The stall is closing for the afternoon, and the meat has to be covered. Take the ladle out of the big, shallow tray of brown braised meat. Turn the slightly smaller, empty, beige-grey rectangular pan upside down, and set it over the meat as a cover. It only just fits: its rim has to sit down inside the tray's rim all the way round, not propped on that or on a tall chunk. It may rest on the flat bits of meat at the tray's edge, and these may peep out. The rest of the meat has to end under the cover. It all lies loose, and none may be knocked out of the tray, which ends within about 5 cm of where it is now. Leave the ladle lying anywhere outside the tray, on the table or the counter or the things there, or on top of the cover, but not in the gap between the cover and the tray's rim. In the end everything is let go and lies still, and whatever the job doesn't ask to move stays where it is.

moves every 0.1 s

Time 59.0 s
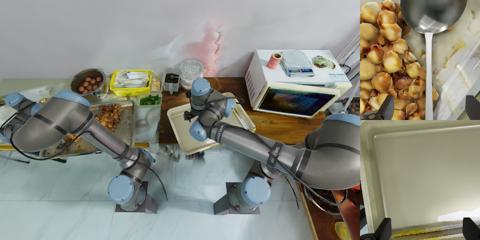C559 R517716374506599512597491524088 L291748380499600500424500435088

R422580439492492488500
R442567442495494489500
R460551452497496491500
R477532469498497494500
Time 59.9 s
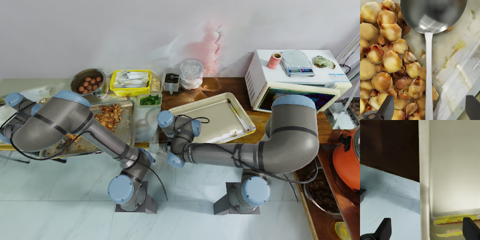C559 R496741352520598507592479533088 L291748380499600500424500435088

R501504500500500500462 L500504500500500500460
R502508500500500500462 L500508499500500500460
R502511499500500500464 L500511499500500500460
R503511499500500500480 L501512499500500500468
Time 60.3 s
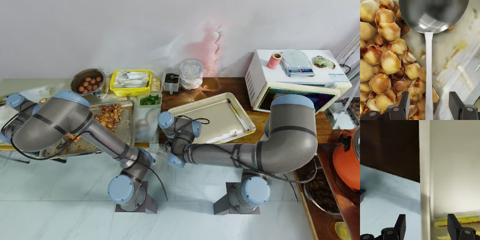C559 R496743352519598507592479533053 L291750380499600500424500435049

R502509500500500500495 L500510499500501500484
R502508500 L500509499500501500491
R502507500 L500508499
R502507500 L501508499
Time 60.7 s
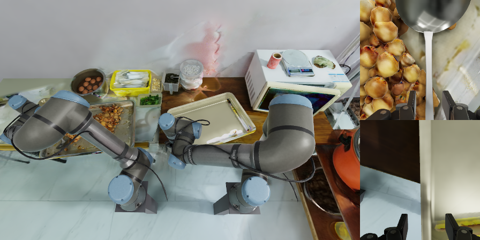C559 R497745352519598507592480533051 L291753380499600500423500436036

R502507500 L501507499
R502506500 L500506499
R502505500 L500506499
R502504500 L500505499
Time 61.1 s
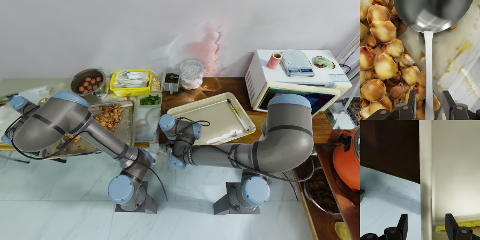C559 R497747352519598507592480533051 L291755380499600500423500436036

R501505500 L501505499
R502504500 L500504499
R501504500 L501504499
R501503500 L500504500
